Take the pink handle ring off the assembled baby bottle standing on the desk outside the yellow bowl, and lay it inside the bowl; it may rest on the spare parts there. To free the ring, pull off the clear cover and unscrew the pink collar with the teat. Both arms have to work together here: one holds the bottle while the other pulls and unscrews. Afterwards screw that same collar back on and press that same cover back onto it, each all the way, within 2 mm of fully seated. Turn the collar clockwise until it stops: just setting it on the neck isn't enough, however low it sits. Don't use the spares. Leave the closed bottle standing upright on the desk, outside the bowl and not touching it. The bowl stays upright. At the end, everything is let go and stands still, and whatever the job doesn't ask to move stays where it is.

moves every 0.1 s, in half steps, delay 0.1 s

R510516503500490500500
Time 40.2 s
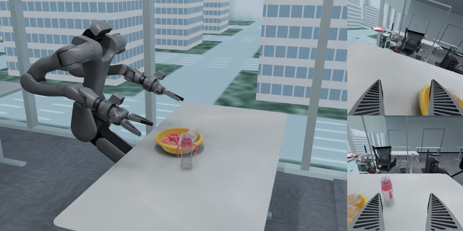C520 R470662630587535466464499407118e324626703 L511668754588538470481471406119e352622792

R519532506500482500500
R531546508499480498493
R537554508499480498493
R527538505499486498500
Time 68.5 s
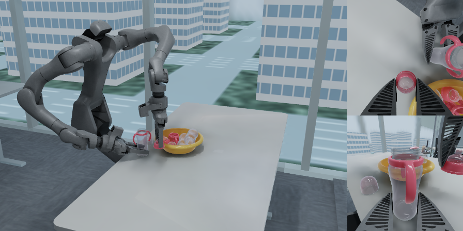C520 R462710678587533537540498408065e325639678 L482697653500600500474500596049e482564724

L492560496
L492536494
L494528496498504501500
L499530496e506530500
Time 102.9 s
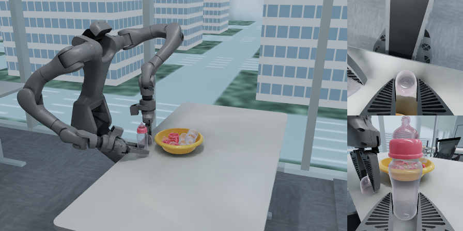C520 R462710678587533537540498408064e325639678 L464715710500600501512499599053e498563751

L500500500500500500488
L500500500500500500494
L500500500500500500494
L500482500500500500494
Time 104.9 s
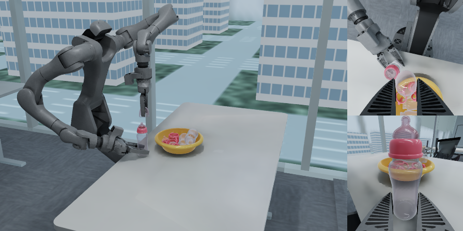C520 R462710678587533537540498408064e325639678 L461666685500600500512500599053e486537755

L490506453
L492512458
L489514468
L492518484
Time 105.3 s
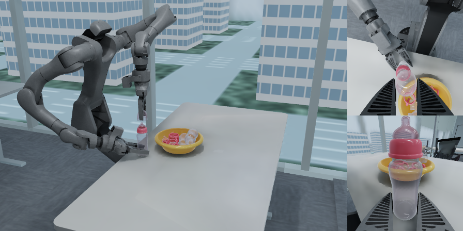C520 R462710678587533537540498408064e325639678 L460668676500600500512500599053e483537746

L497522497e488498483
L498524501e489494487
L497514499
L496512499
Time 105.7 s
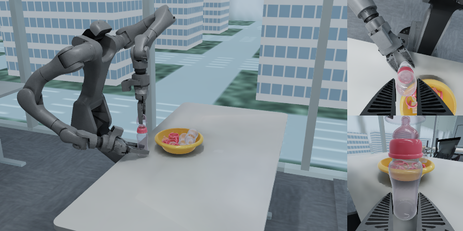C520 R462710678587533537540498408064e325639678 L460672675500600501512499599053e482538743

L497512499
L498512501
L500512500
L499512498
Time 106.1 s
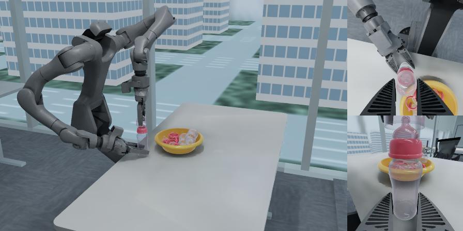C520 R462710678587533537540498408064e325639678 L459674675500600501512499599053e482539742

L499510498
L502504499
Le493492498
Le493492498
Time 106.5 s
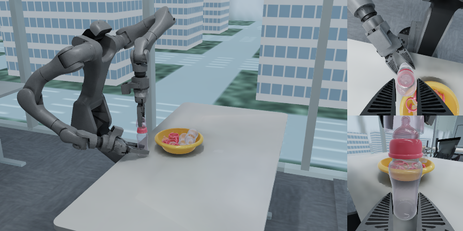C520 R462710678587533537540498408064e325639678 L459675675500600501512499599053e482540741

hold
hold
hold
L498508501
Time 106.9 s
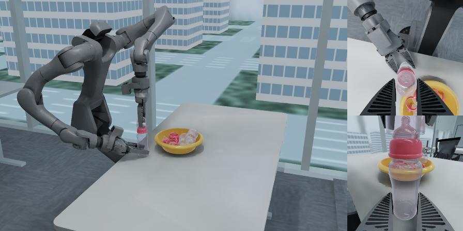C520 R462710678587533537540498408064e325639678 L459675675500600501512499599053e481539741

L500514500498502501500
L501514502500514500500
L501510502500526500500
L499506503500532500500
